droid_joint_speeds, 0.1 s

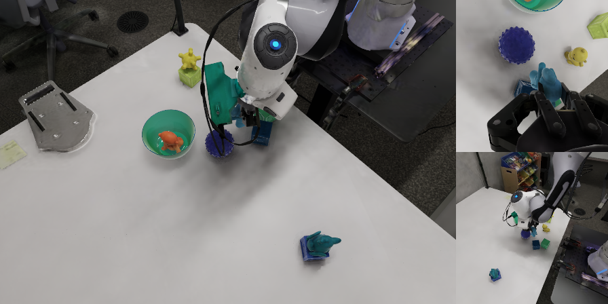R joints -40 29 34 -132 -53 136 -106, 465 -76 156, -13 -30 -95, -55 -77 32, 32. Camera 805 234 826, -30 -33 -90, -73 69 -1

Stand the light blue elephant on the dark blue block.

[0.09, -0.01, -0.03, -0.12, -0.12, 0.07, 0.23, 1.00]
